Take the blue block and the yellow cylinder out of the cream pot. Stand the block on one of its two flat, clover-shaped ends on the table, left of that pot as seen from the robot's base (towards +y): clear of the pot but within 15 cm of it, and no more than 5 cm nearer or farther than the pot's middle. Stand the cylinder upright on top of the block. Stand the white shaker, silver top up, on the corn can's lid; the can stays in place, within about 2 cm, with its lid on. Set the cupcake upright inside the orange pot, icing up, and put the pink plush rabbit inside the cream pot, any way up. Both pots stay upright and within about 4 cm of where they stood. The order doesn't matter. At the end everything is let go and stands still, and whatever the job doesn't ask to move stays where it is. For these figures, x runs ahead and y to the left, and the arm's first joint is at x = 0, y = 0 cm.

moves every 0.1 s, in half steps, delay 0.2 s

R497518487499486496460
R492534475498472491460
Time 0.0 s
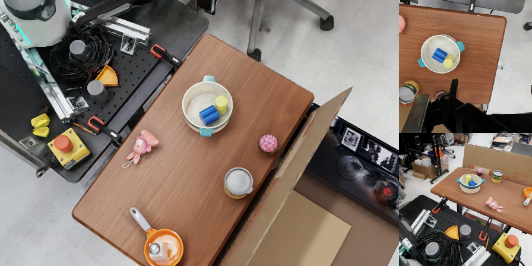C572 R507680376501600500543500590088e395591413

R488556458497464487460
R480572446498462485469
R479568450498466485479
R477570451498466485488
R479570452498464485500
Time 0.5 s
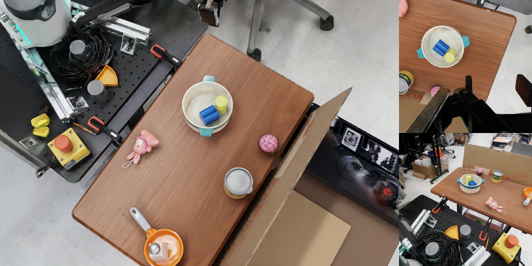C572 R507686371504600499530500595058e394591412

R482564456498466485500
R482568454498466485500
R485572451498466485500
R486566455499468485500
R487570453499466485500
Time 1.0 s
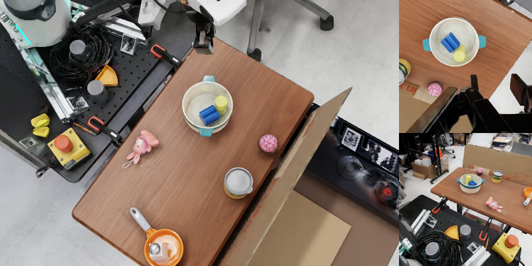C572 R503700361512599499508500600045e395591409

R488574450498466485500
R491568454498468485500
R493574455497466487500
R494578455496464484500
R498564465495470486500
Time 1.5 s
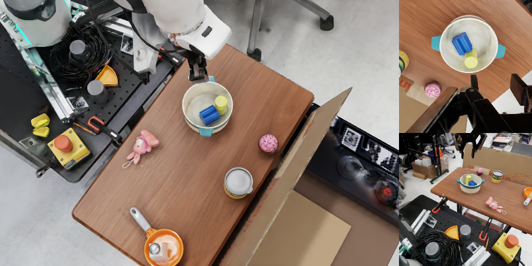C572 R499713352519598501488501599045e399591405

R500570465495470488500
R502570466495470488500
R505554472496476491500
R507554473494476490500
R511550474494478490500
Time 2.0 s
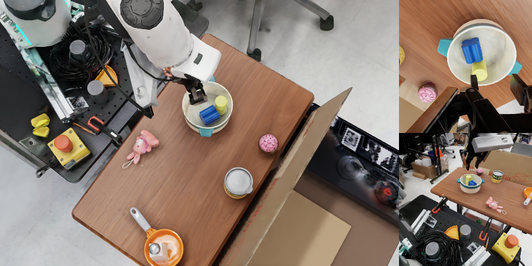C572 R498726346525597505470503595045e408593399

R514544475495478488500
R516536477496482493500
R518530478496484493500
R519524480496486493500
R519522482494486492500
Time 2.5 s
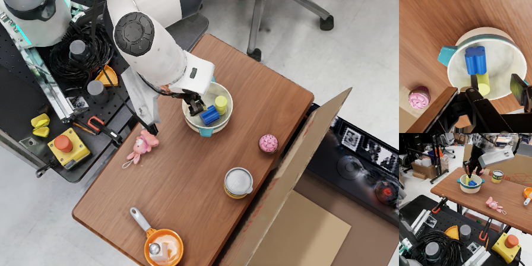C572 R497735344529596508459505591045e415595395

R516520483494486492500
R516520483496488493500
R516518483496488493500
R514518483496488493500
R514512483495492495500
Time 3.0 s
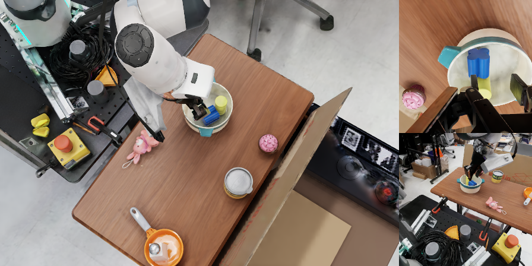C572 R499740343531595509452507587045e419597393

R512506484495496497500
R512502486497498497500
R511498488
R511498488
R509498488
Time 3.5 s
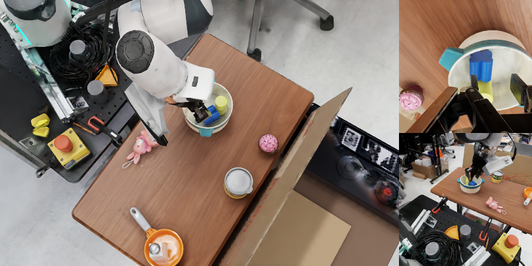C572 R499742343531594510449508586045e421598391

R509498490
R506500491
R503502495
hold
hold
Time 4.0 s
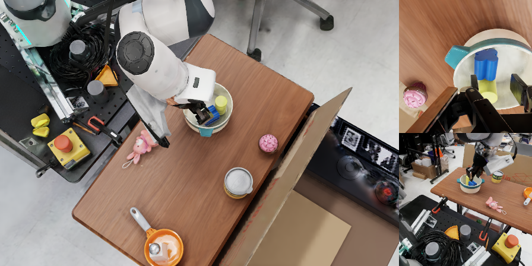C572 R500741341532594509449509585045e422598391

hold
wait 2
R510518502
R520534503
R520538503
R520544501
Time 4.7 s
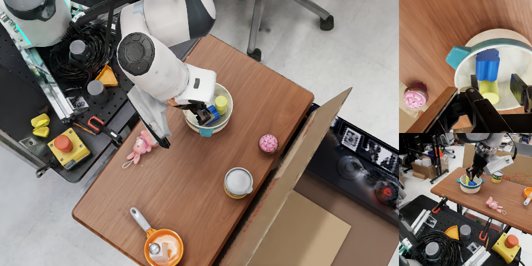C572 R501742341533594509449510585045e423599390

R517542498
R515538498
R513532497
R511524497
R509520496
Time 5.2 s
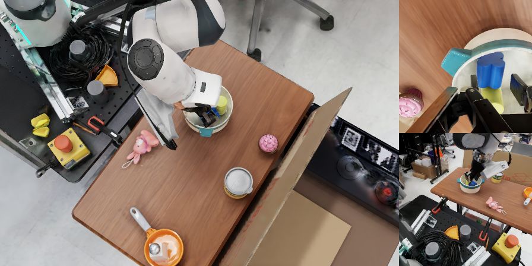C572 R504749342532594509449509585045e429602387

R509518498
R509516498
R504514501
R501514502
R500510500
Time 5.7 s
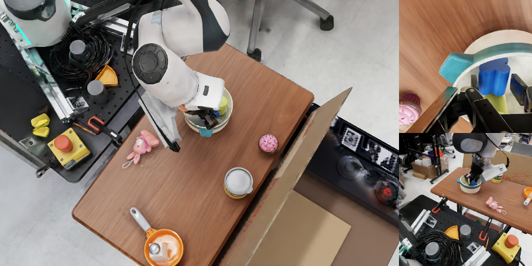C572 R505753342532594509449509585045e432604385

R500504500
hold
hold
hold
R500500498498500500460
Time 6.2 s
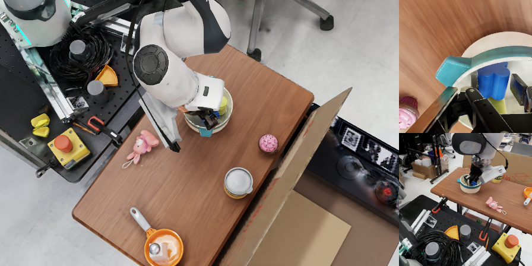C572 R505755343532594509449509585045e433605385

R500500498498500500460
R500500500498500500460
R497502503500500500466
R497502503500500500466
R497502503500500500466
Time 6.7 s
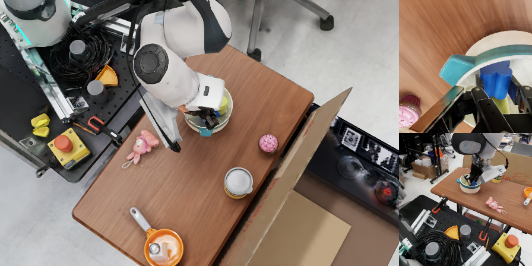C572 R506754342533594508449510585034e433605385

R497502503
R497502503
R497502503
R497502503
R495486503
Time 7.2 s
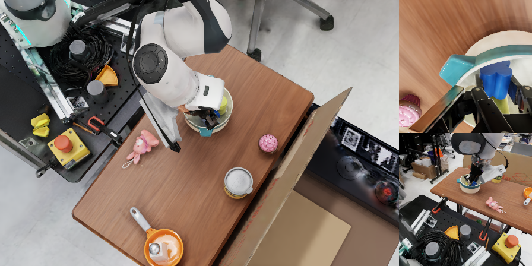C572 R506754342533594508449511585034e432605385

R493470504
R489438503
R484408504
R480376505
R476356513
R477384517
R476422521506504501490
R476458521505504503490
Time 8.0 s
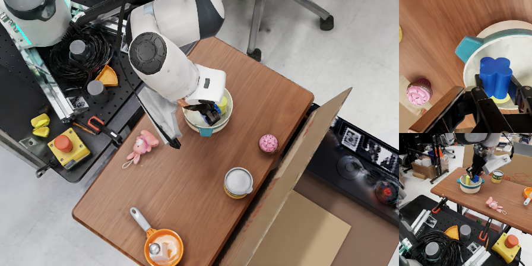C572 R506741340533594507448512584034e425600389

R479482518505504503490
R485490513503502505490
R489490510
R492486506
R497486505
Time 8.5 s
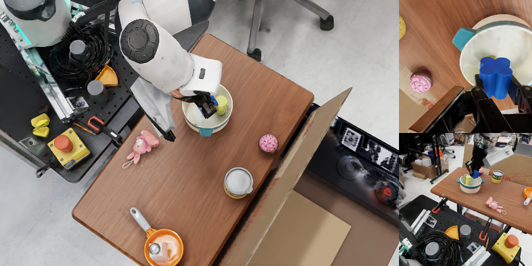C572 R504735342533594508448511585034e418596393

R497488503
R498494501
hold
hold
R500504498
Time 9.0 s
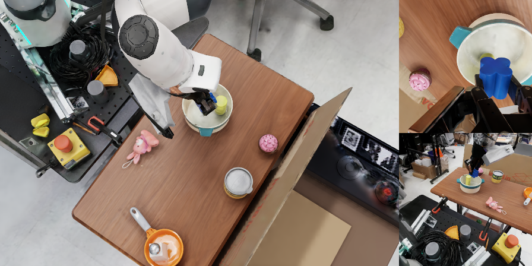C572 R503733343533594508449510585034e416595394

R502504499
R503504497
R503504497
R503504497
R503504497
R503504497
R503504497
R503504497
R503502497
R503502497
R505500497
R505498497
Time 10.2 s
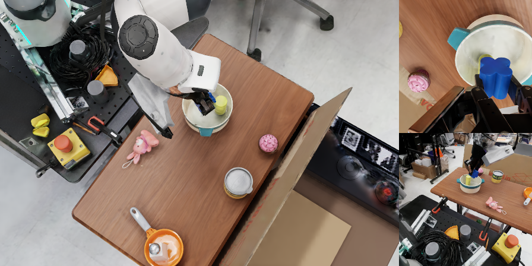C572 R502734343532594508449510585034e416595394

R505498497
R503498497
hold
hold
hold
hold
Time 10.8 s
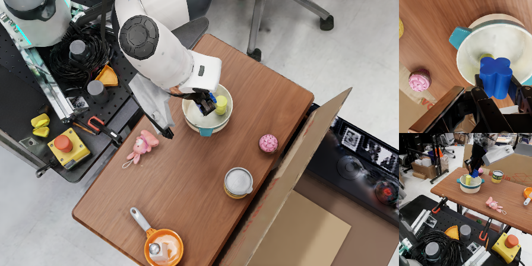C572 R503733343532594508449510585034e417595394

R508500508496500509490
R519500517489500518490
R529500526485502527490
R535498533482504531490
R538500536479506534490
R534500537479508536490
R535500535477508542490
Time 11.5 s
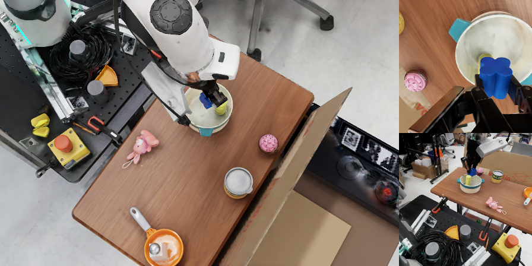C572 R506733346519598500445511583034e419596395

R537498534475508543490
R542498531472508547490
R544498529472508549490
R547502528470508548490
R549504528469508550490
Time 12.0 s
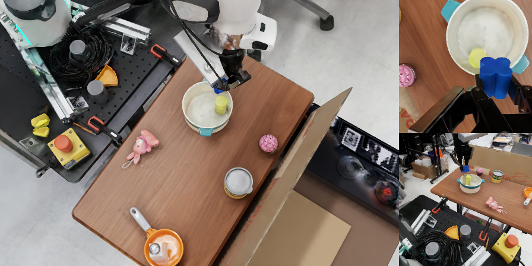C572 R513732355494599485443509582034e427599398

R549510528467506550490
R551514529467506550490
R549522528467506550490
R549526528467506550490
R544536523467506550490
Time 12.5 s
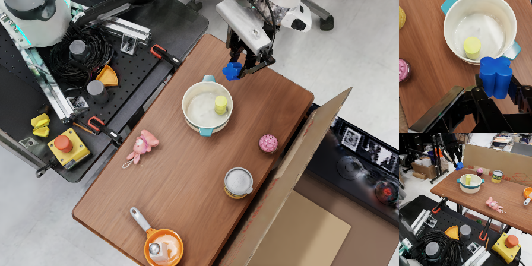C572 R520733362465588468441506581034e444609404

R540544520465506549490
R530554512465506549490
R522558503465504549490
R513560497466504545490
R508554492470504540490
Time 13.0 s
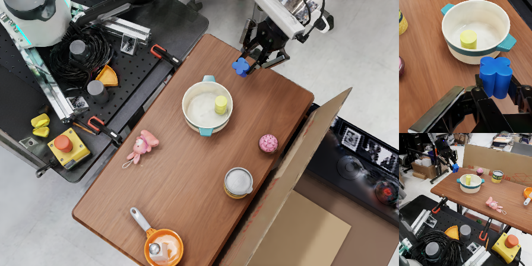C572 R525740367441566454440503580034e463631410

R508538492478504530490
R510526492485502519490
R510514494493502511490
R507504496496500507490
R502500499
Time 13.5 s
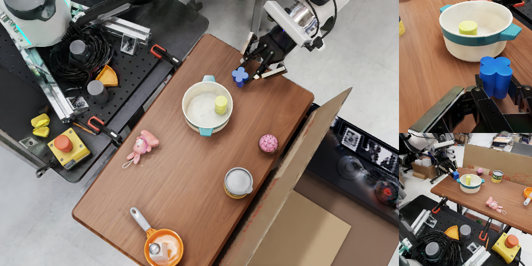C572 R524752366429546446441503581034e473657413

R500496500
R498496500
R496498499
R494502499
R494502499
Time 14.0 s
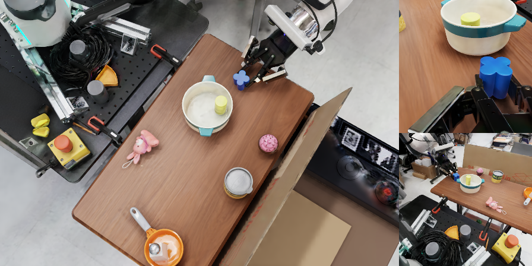C572 R525755366429545446441504580034e474662413

R494502499
R494502499
R494502499
R494502499
R496502499
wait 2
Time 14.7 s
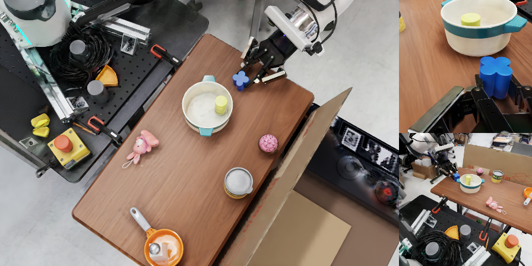C572 R525755365429544446441503581034e474663413

hold
hold
hold
hold
hold
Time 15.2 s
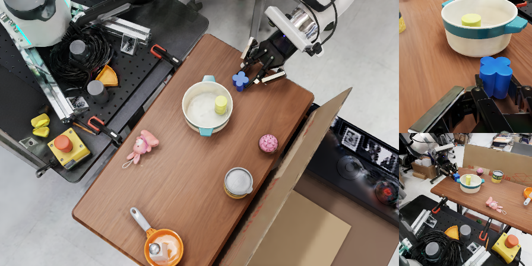C572 R525755365428543445440503580034e474664413

hold
R500500502502502499524
R500500502502502499524
R500500502502502499524
R502498500500500498517
R502496499500500498508
R502496499
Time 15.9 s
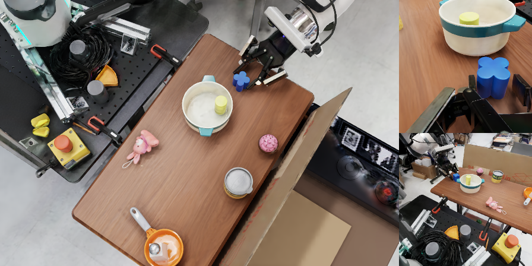C572 R524756365428543446441502581054e474664413

R502496499
R502496499
R500496498
R500496498
R498496500
R498496500
R512478511
R524462520
R527444523504504491484
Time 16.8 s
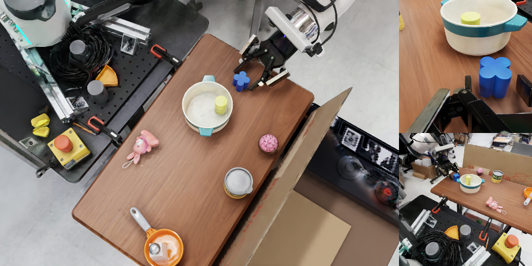C572 R525755365428544446441503581059e474663413

R522430526510508484484
R509422523515512473487
R498418516521514464500
R480420507523518458500
R464422504523520458500
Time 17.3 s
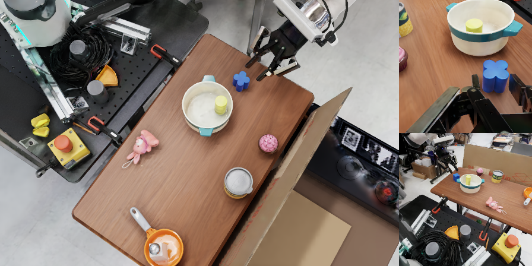C572 R532746367432554450443505582042e472656412

R444436494523520458500
R433450490523520456500
R420472482523518456500
R413486479523518456500
R409498476523518456500
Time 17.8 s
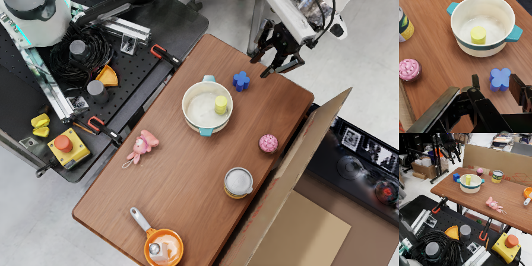C572 R532733362447577465453508588042e461629405

R411504476523518456500
R415510477523518456500
R419510478523516458500
R438508491518508469500
R446510495517506473500
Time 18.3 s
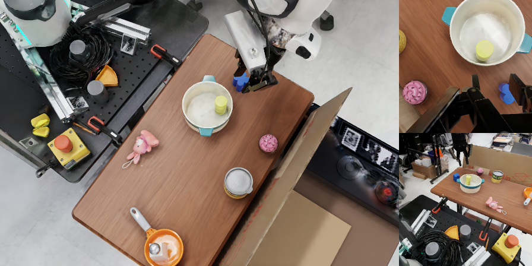C572 R521733353468593482467507594042e444610398

R457514500516504475500
R463518499514504475500
R467516498511502480500
R475516502510500484500
R482516508510500486500
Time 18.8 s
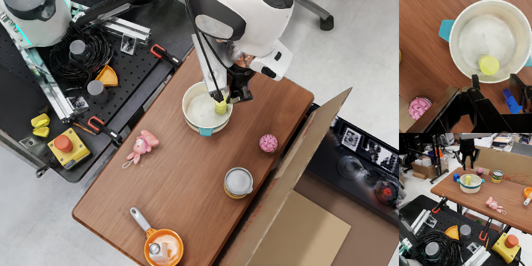C572 R514735348485599492474504597042e434603395

R487518511510500486500
R489518512510500486500
R489518510510498486500
R488518507510498486500
R490514508507498489500
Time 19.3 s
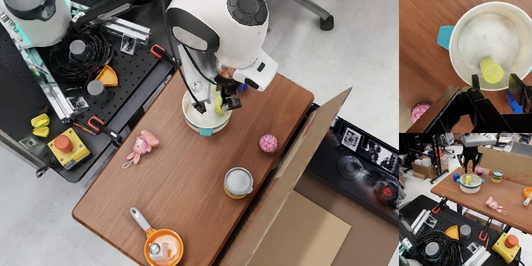C572 R511738346494600497478501598042e431602393

R491508510504498493500
R494504515
R498500518
R498500516502494499500
R497500514
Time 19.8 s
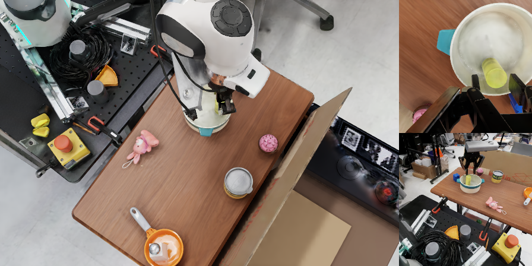C572 R510740345500600500480500598042e430601392

R495500511
R496500507
hold
hold
hold
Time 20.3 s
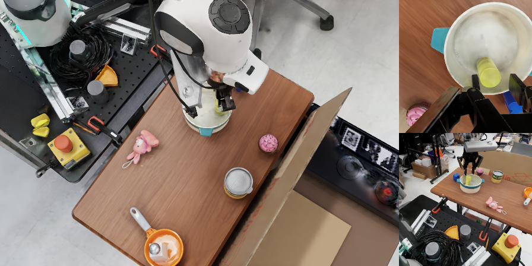C572 R510740347500600501477499597042e429601392

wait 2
R502524499
R504546499
R504556499
R505562497
R505552497
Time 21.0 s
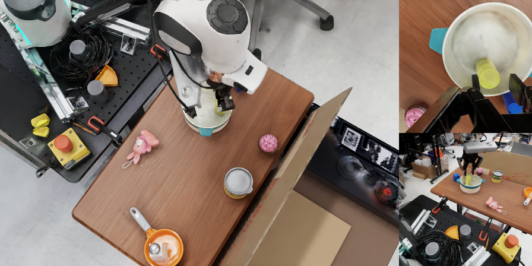C572 R510741348501600501477499597042e429601392

R505540495
R505526495
R507516496
R507512496
R507510496
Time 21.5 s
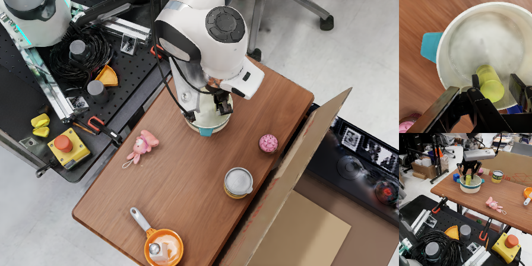C572 R509748348500600501477499597042e433604390

R507510496
R507510496
R507508496500500502460
R507506496500500502460
R507502496500500502461
R505500497500500502470
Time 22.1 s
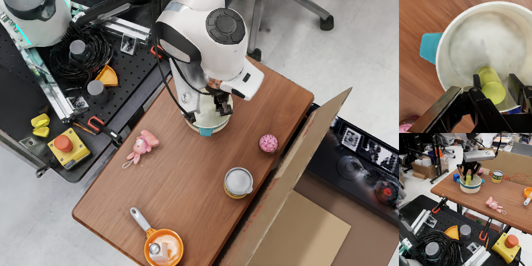C572 R509749348500600501477499597035e434604390

R500500500500500502471
R498500501500500502471
R495500503
R495500503
R495500503
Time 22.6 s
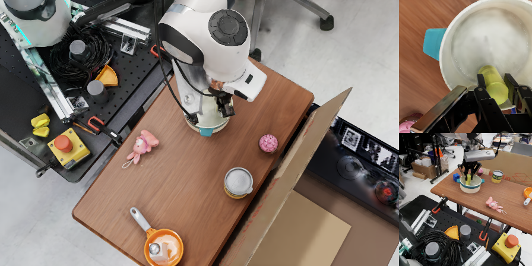C572 R511749347501600500477500597029e435605390

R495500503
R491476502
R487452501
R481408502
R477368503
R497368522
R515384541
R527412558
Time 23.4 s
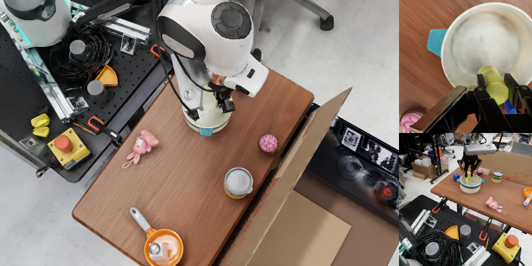C572 R510741348499600501476498597029e431602392

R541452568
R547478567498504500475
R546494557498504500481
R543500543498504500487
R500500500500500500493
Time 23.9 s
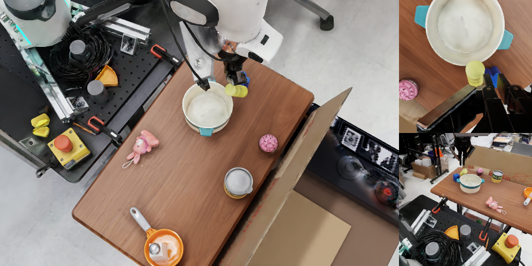C572 R516728359500600501476499597010e424598397

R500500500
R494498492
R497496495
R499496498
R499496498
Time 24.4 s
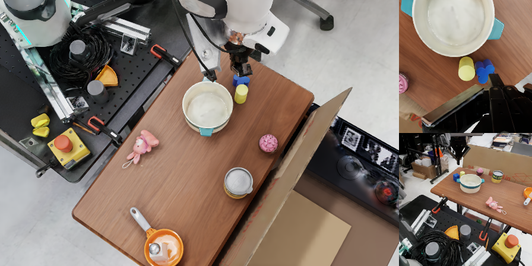C572 R519729362500600502476498597001e426598397

R504502491498484500540
R510508484498468500540
R516516477499454498539
R521520472500448498530
R524524471499446498521
R528528472499446498513
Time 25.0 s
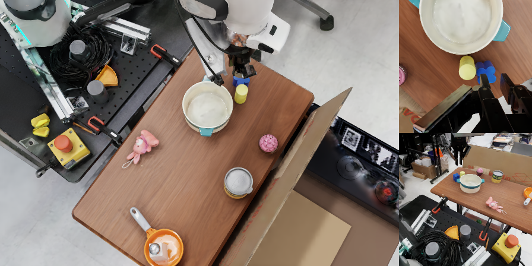C572 R519730361499600501462498592025e427599397

R529530474499446498500
R531530475499444496500
R526522480499460496500
R523522481498464493500
R522520485498466493500
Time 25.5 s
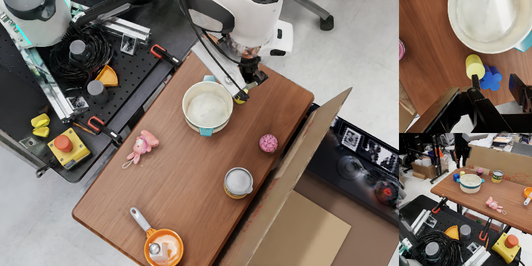C572 R521734358497600502434497575042e431602394

R520520486498464493500
R517520488497466495500
R517520488499466496500
R517520490499468496500
R517518490499470494500
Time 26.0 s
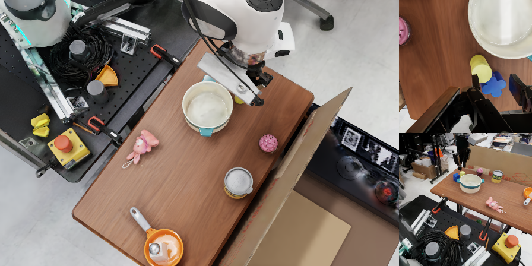C572 R522738356498600501420498560042e434603392

R515512489498480493500
R515508491498488493500
R515502491497494495500
R514500493499496496500
R512500493499496496500
